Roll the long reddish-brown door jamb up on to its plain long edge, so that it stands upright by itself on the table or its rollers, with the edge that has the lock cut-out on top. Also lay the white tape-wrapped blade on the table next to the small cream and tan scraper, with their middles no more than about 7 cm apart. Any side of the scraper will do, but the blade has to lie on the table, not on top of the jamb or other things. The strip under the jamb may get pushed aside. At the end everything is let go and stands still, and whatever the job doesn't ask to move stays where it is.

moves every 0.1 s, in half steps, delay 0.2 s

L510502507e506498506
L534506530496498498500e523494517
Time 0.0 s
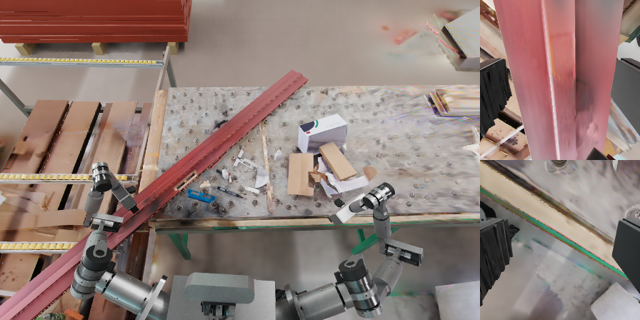C557 R612781360500597524582487555072e648763318 L387781369503600498569497428072e359765346

L565510556494496496500e544490532
L586514575496496496500e560484539
L593516587500496500500e568478542
L589516587502494506500e572472540
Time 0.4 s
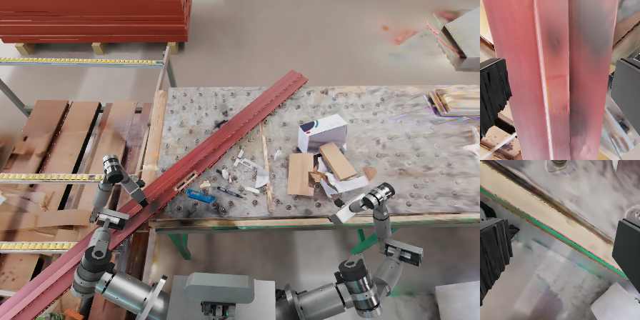C557 R612781360500597524582487555072e648763318 L398783379506600496571493429072e366763351

L577514580505496510500e568470536
L556510565505498510500e553474525
L530506538504498506500e533482514
L507502512e510494503
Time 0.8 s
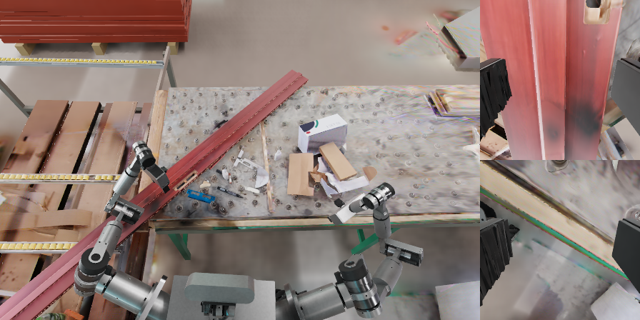C557 R612781360500597524582487555072e648763318 L417786397503600499573498432072e380758358

hold
L496502500
L496502500
L496500500
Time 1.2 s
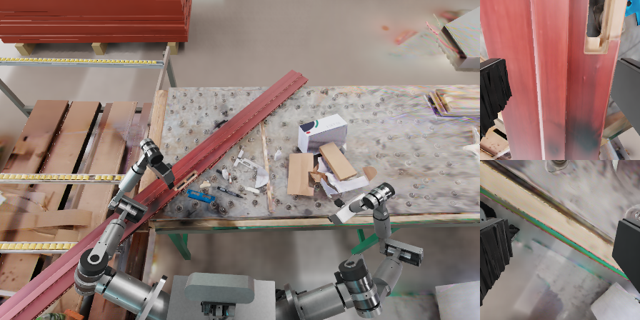C557 R612781360500597524582487555072e648763318 L420786400501600501574500432072e384757360

hold
L496512502500500502474
L494524504500500502474
L494528504498500500494
L494528504
L494520502
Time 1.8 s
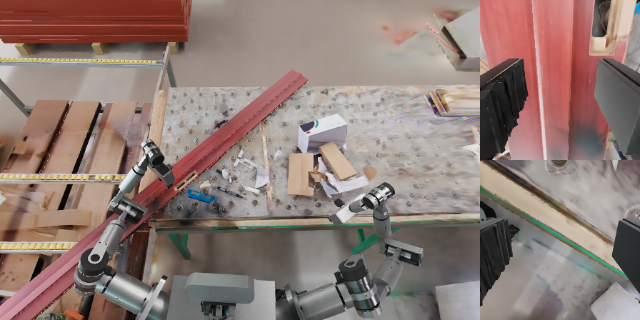C557 R612781360500597524582487555072e648763318 L419789401501600501573500432048e383758359

L496520500
L498526500
L500520500
L500508500500500500460
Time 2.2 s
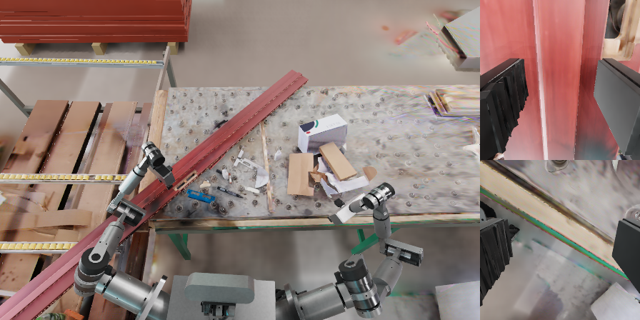C557 R612781360500597524582487555072e648763318 L418794402501600501573500432048e382760358

L500502500500500500460
L498500500500500500471
L498500500500500500471
L500500500500500500471
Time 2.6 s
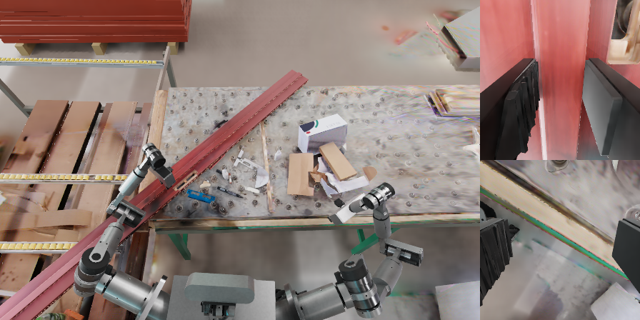C557 R612781360500597524582487555072e648763318 L418796402501600500574500432030e381761357

L498500496
L496500494
L496500494500496500490
L496502492500492500490
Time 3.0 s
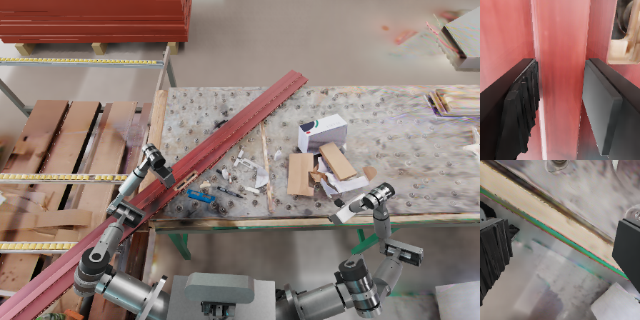C557 R612781360500597524582487555072e648763318 L418796402501600501574500432030e381761357

L494502492500490500490
L494500492500486500490
L496500492500482500490
L496500492500480500490
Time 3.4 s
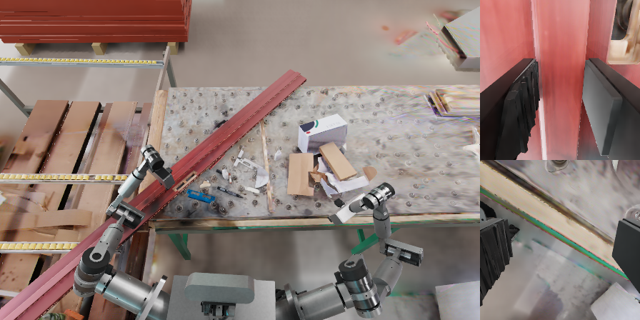C557 R612781360500597524582487555072e648763318 L418796400501600502575500434030e380762356

L496500492498478500490
L496502492498478500490
L496500492500476502490
L494500492500476502490
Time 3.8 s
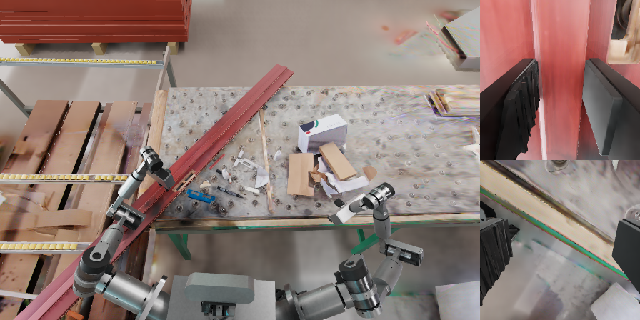C557 R612781360500597524582487555072e648763318 L417796399502600501581499442030e381764355

L496500492500476500490
L495500490500476500490
L495502490500476500490
L498500492500476500490
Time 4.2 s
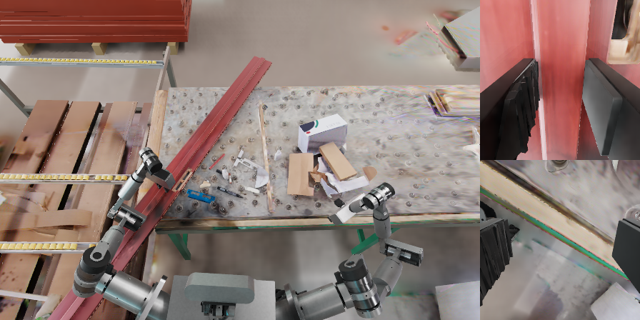C557 R612781360500597524582487555072e648763318 L416796397501600501589499455030e381765354

L500500492500474500490
L500500492500474500490
L500500492500476500490
L499500490500476500490
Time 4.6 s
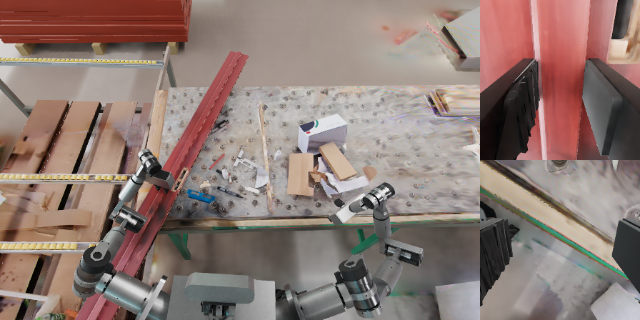C557 R612781360500597524582487555072e648763318 L415796395501600501595500469030e382767353

L499500490500476500490
L500500492500478500490
L502500492500480500490
L502500492500482500490
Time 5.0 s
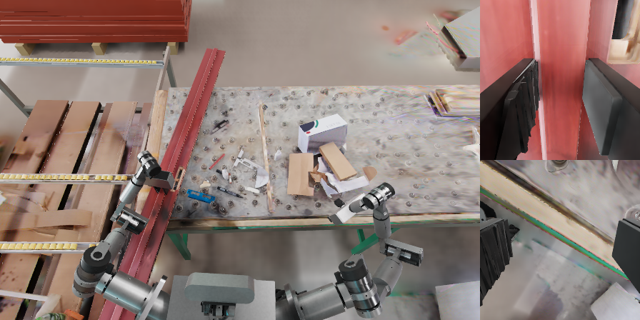C557 R612781360500597524582487555072e648763318 L415796393500600501599500483030e384769352

L502500492500484500490
L501500490500488500490
L501500490500490500490
L501500490500492500490
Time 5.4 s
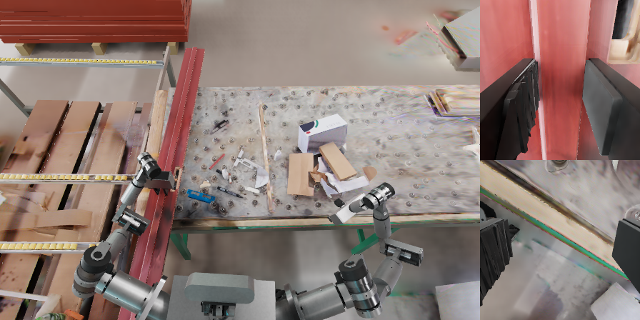C557 R612781360500597524582487555072e648763318 L415796391500600501600500496030e385770351

L501500490
L502500492500496498490
L502500492
L501500490
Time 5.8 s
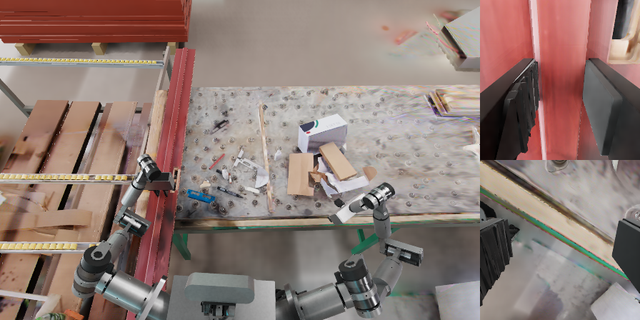C557 R612781360500597524582487555072e648763318 L415796390500600501600500501030e386771350

L501500490
L501500490e490498501
L502500494500500500514e488496501
L498500498500500502513
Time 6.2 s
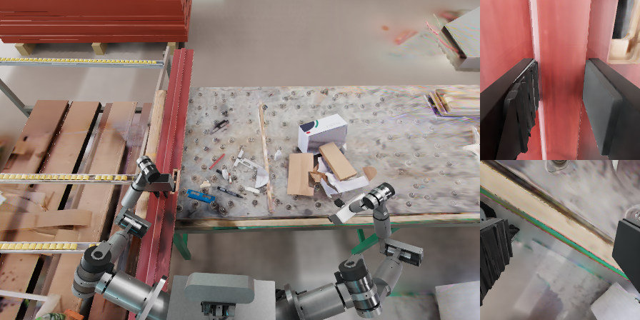C557 R612781360500597524582487555072e648763318 L416796388501600501600499502030e386772349

L500500500500500500505
hold
hold
hold
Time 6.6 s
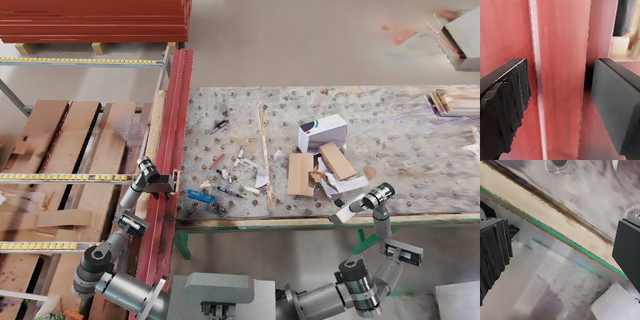C557 R612781360500597524582487555072e648763318 L416796387501600501600499501043e385772350

hold
L500488500500500500515
L500476500500500500515
L500472502
L500472502
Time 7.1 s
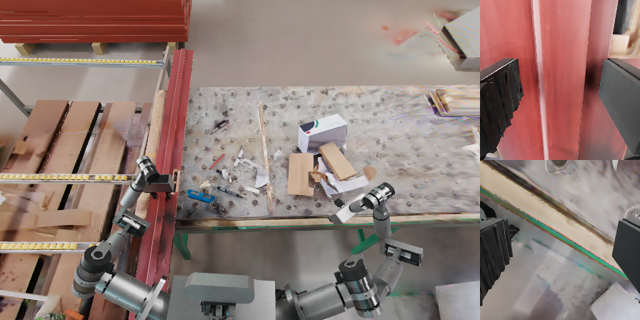C557 R612781360500597524582487555072e648763318 L416794386500600500600500501058e385771350

L502476500
L502488500
Le488492505
Le488492505
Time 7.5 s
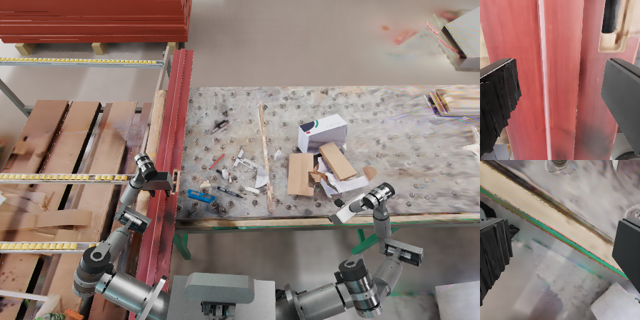C557 R612781360500597524582487555072e648763318 L415790387500600500600500501058e386769353

hold
hold
hold
L506498500500502500500e502496504
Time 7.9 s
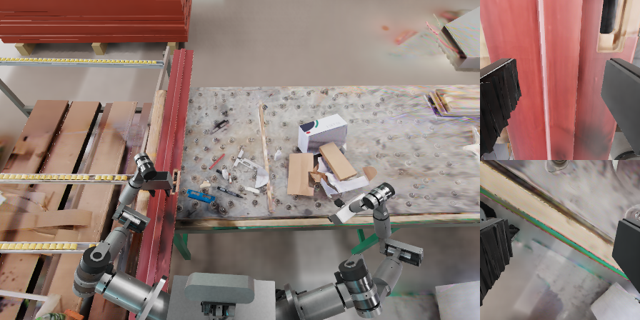C557 R612781360500597524582487555072e648763318 L416790387501600501600499501058e385768353

L520498497498506502500e506490508
L538494494498512504500e513482515
L553492489498516506500e519474519
L565492480496518508500e525466523
L570494470495520512500e532458526
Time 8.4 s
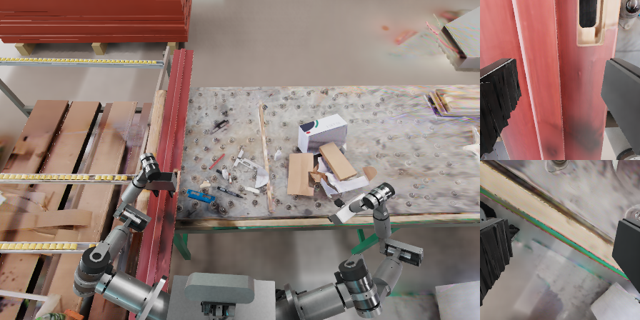C557 R612781360500597524582487555072e648763318 L423789385498600500600502493058e388764356

L570498462493522516500e536452526
L564502454493520520500e540446526
L551504447493516524500e541442524
L539508444491512527500e543438522
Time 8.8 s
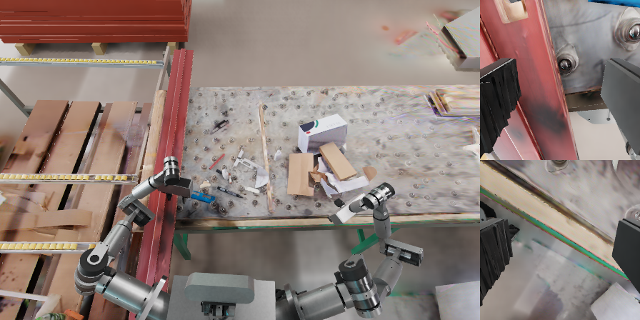C557 R612781360500597524582487555072e648763318 L437788378488599496597511479058e394756360

L525510445492506531500e545436518
L509510445494500534500e547434513
L495508450496494534500e545436510
L484506457498488534500e540438506
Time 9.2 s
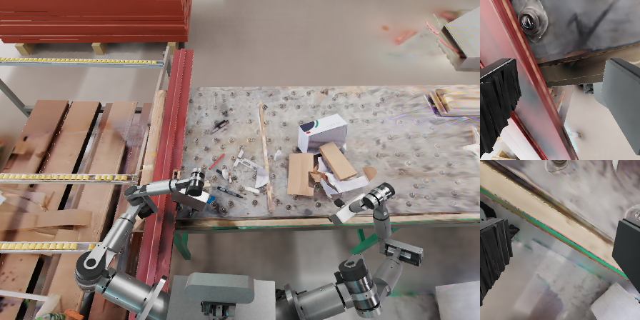C557 R612781360500597524582487555072e648763318 L444791363463593490590532472058e405741365

L478502463500484534500e540440502
L476500469502480534500e538444500
L475498475506478530500e534450496
L477494481507478526500e528456496
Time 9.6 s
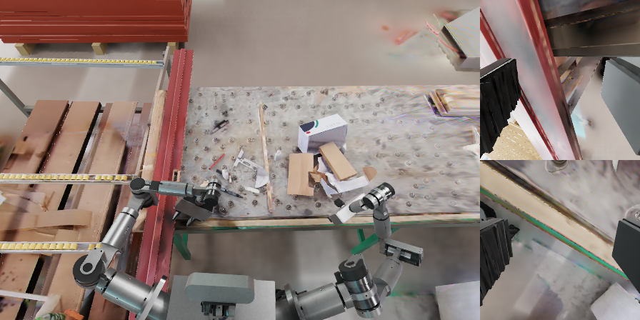C557 R612781360500597524582487555072e648763318 L441792355445582484583552480058e412730366

L479494487507478522500e526462495
L483496491507482518500e520470495
L488496495505486514500e516478495
L494498498502492508500e508488498
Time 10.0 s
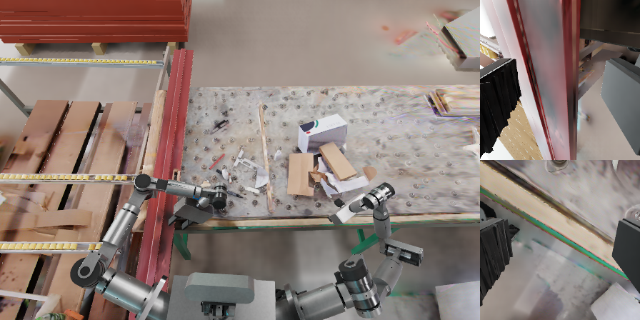C557 R612781360500597524582487555072e648763318 L436791351434571477574567496058e418721365

Le502496500
hold
hold
hold
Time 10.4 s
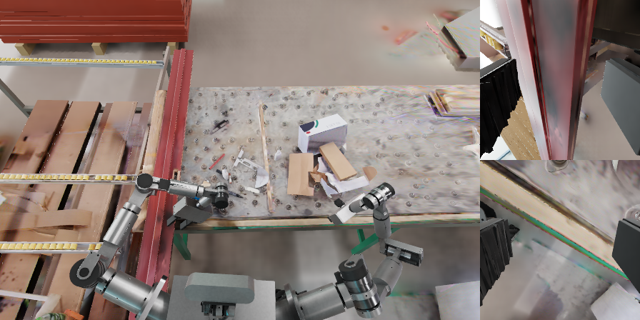C557 R612781360500597524582487555072e648763318 L435791350431568475571571500058e421719364

hold
L496508492496494506500
L491518486491488513500
L493516488493490510500
L491516490493490510500
L487518491489488515500
L489514491493492510500
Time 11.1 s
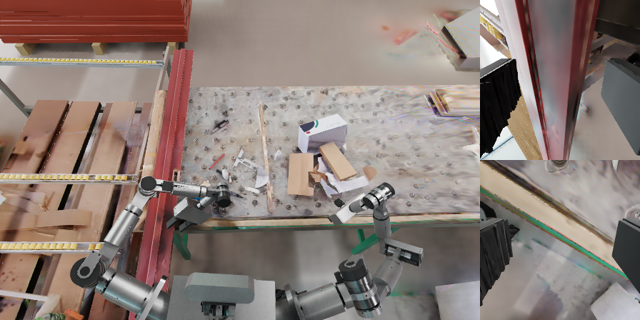C557 R612781360500597524582487555072e648763318 L434794348429562467565576502058e423723363

L488516493492492508500
L482518493491490513500
L488514495494492508500
L488512497
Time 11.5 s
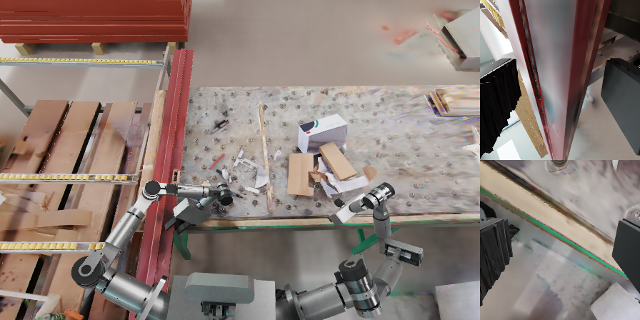C557 R612781360500597524582487555072e648763318 L431797347427553458558581501058e424729362

L482514497
L482514497
L486510499
L492504500500500500484
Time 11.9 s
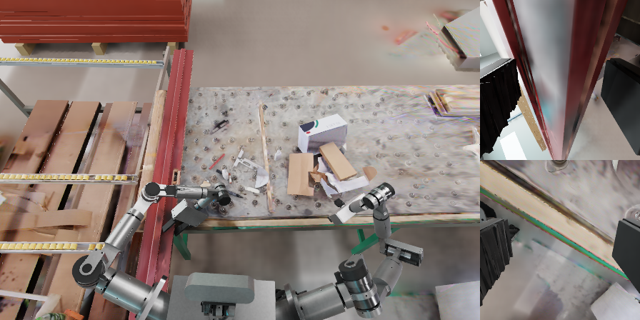C557 R612781360500597524582487555072e648763318 L428800346427551455556583501058e423732362

L498502500500500500484
hold
hold
hold
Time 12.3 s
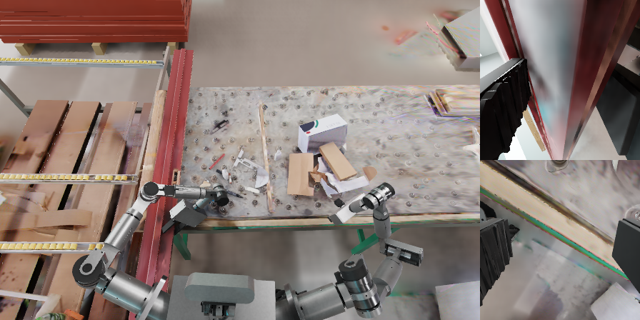C557 R612781360500597524582487555072e648763318 L426801346426551455556583501044e421732363

hold
L492500498
L484500499
L482500501
L482500501
L490492501500500500460
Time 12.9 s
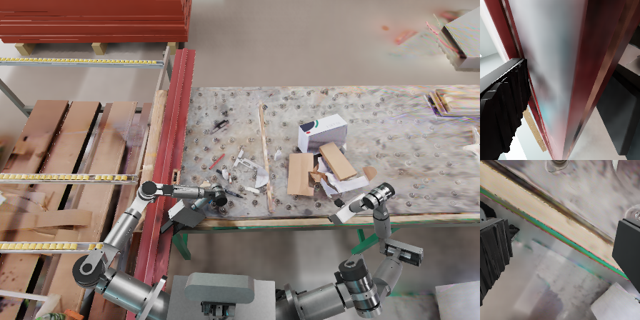C557 R612781360500597524582487555072e648763318 L424801345427551455556583501044e420732363

L498484500500500500460
L498482500500500502460
L498482500500500500464
L498480500502498500465
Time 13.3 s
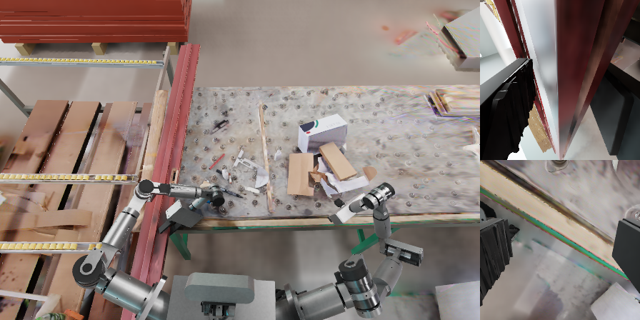C557 R612781360500597524582487555072e648763318 L422800345426550455556583501036e417731365

L496480502502498500466
L494480500500500500469
L494478500500500502470
L492478500500500500471
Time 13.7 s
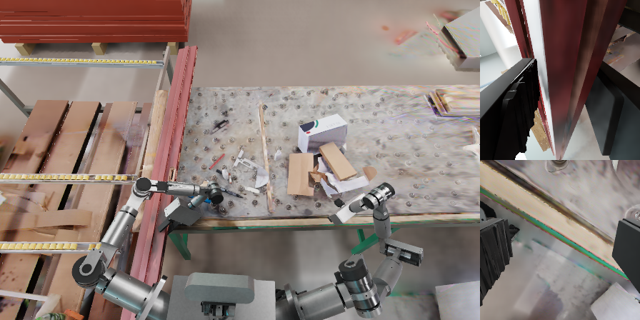C557 R612781360500597524582487555072e648763318 L422796346427551455557582501030e415728365

L492480500502500500473
L490478501500500500474
L488478501500498500475
L494488500502498502476
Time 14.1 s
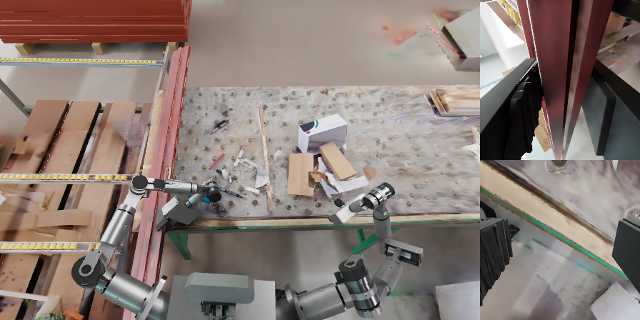C557 R612781360500597524582487555072e648763318 L420791345427551455557582501025e413725366

L498496500502500502477
L500498500502500500478
L500498500500500500478
hold
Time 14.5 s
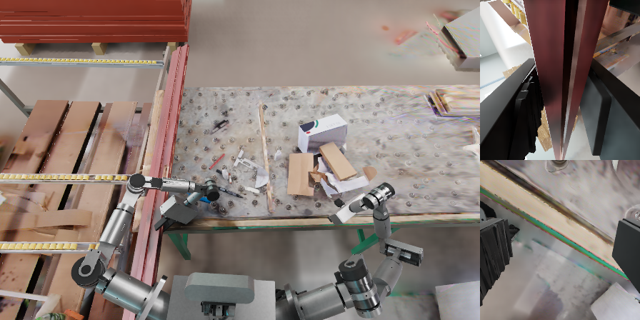C557 R612781360500597524582487555072e648763318 L419789345427551455557582501023e411723367

hold
L494490500501500490504
L488480501501500478500
L492484500501498484500
L490488501501500484500
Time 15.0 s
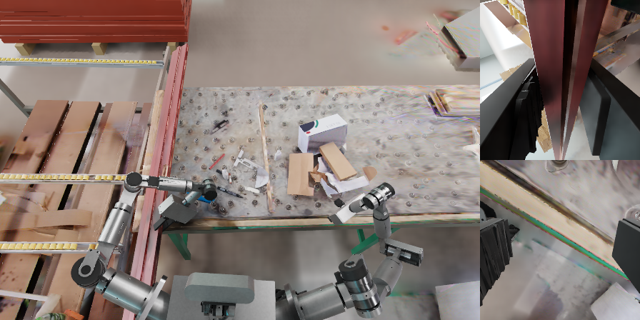C557 R612781360500597524582487555072e648763318 L418788345430555455561579501023e407722368

L482484501501500478500
L482482501499500476500
L480486501501500476500
L478486499501500476500
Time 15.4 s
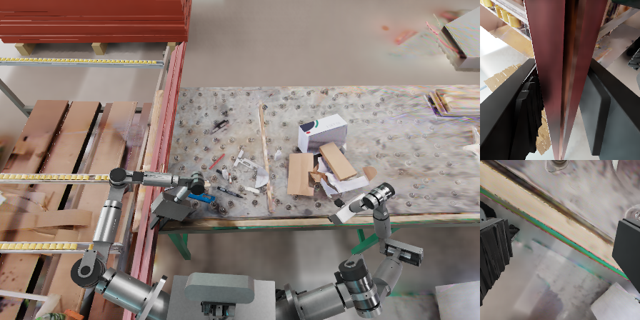C557 R612781360500597524582487555072e648763318 L415785345439565455572569502023e395716369

L480486501501500476500
L478488501501500476500
L476488499501500476500
L478490499501500476500
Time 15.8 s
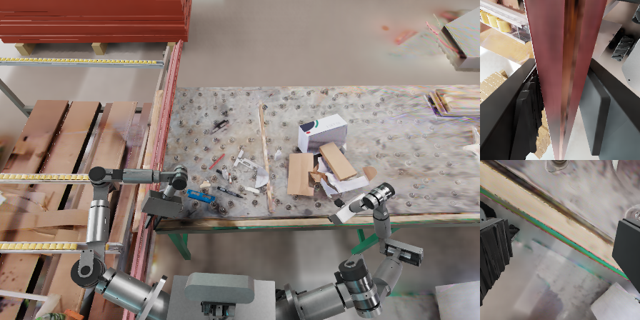C557 R612781360500597524582487555072e648763318 L411782345452576456584555502023e379713367

L476492501501500476500
L476492501501500476500
L476494499501500476500
L476496499501498476500
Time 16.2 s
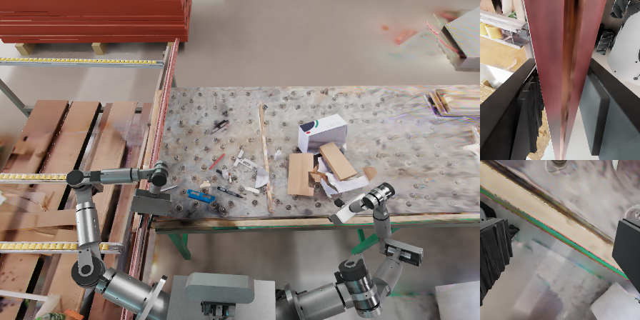C557 R612781360500597524582487555072e648763318 L406779345467583456592538502022e363711362

L474496499501498476500
L478496499499500482500
L478498501499500482500
L476500499501500476500
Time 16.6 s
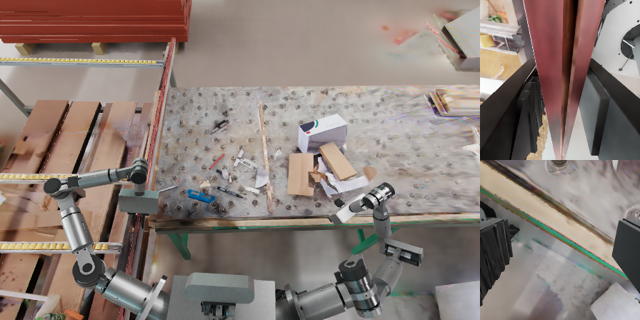C557 R612781360500597524582487555072e648763318 L401778345482588456598521502022e348711354

L484500499501500484500
L486500501499498488500e470510474
L486500501499498486500e466510468
L488502499501500488500
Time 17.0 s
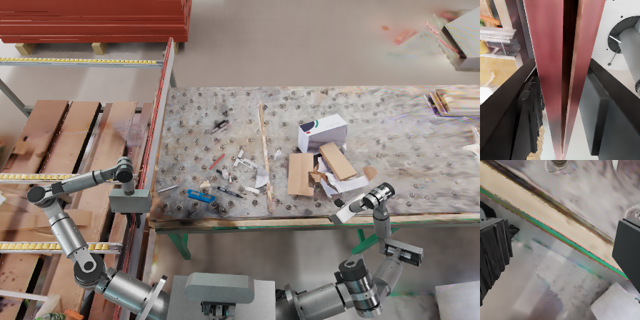C557 R612781360500597524582487555072e648763318 L397778345494590457600508502022e339710346

L490502499502500492500
L494500500
L498500500500500498500
L498502500500500498523
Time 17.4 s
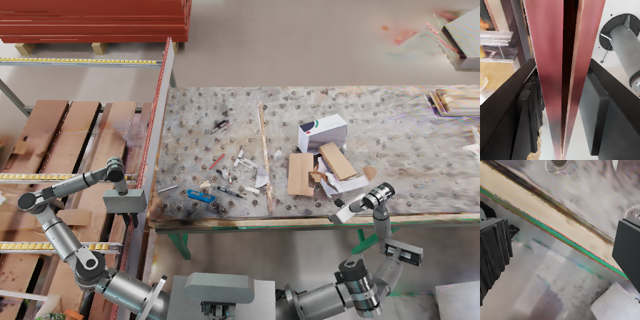C557 R612781360500597524582487555072e648763318 L395778345501590457600500502022e334711341

L498500500500500500523
hold
hold
hold
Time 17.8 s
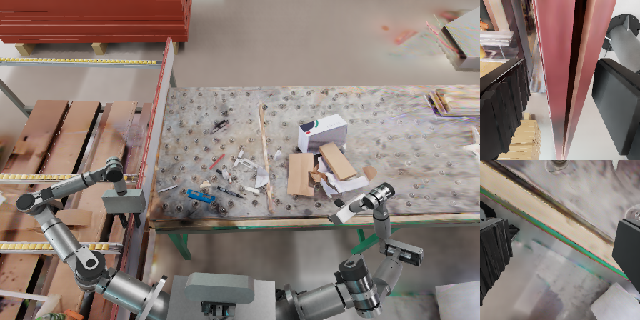C557 R612781360500597524582487555072e648763318 L394778345502590457600499502045e333711341

hold
L500488500500500500519
L500476500500500500519
L502474502
L502478502
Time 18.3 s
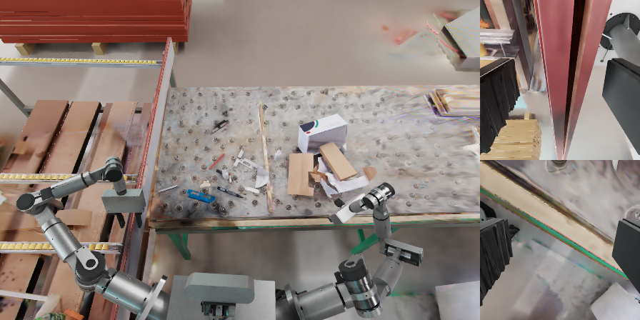C557 R612781360500597524582487555072e648763318 L394776345501590457600499502062e334711341

L500476500500500500508
L500474500500500500508
L502472502e502506504
L500472500e502506504
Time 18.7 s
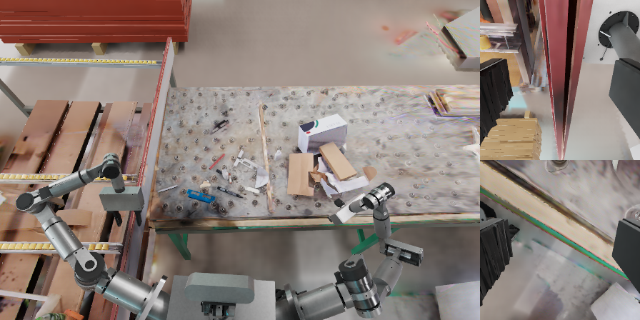C557 R612781360500597524582487555072e648763318 L394771345501590457600500502071e334710341

L502474500
L502472502
L502480500
L500494500
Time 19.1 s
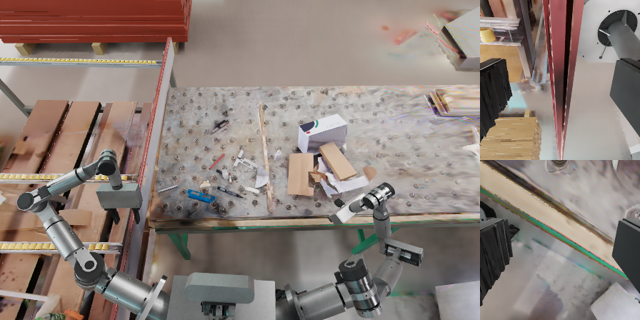C557 R612781360500597524582487555072e648763318 L394765345501590457600500502071e334710342

hold
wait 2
R490502509500496504500e494504502
R460508530501488512500e481514511
R421514555501476524500e459526522
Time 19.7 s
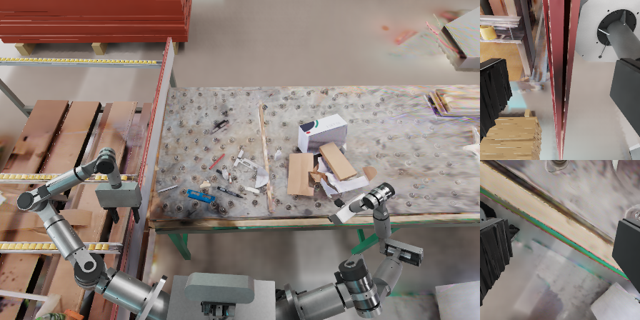C557 R611781360499597524582487555072e647764319 L394763345501590457600499502071e335709342

R388516574504466532500e440534529
R361518590506460538500e424536536
R341518595508458538500e410536539
R329518592512458537500e400532540
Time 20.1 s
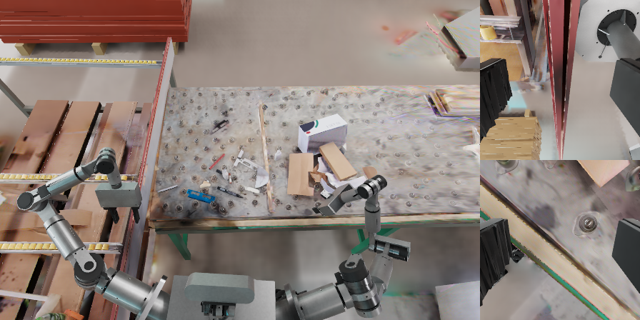C557 R592784374475594524570500571072e638769323 L394763345501590457600499502071e335709342

R322520584516458533500e396526534
R326522570516462527500e398518530
R339522553515466521500e405512523
R362522536513472515500e419506517
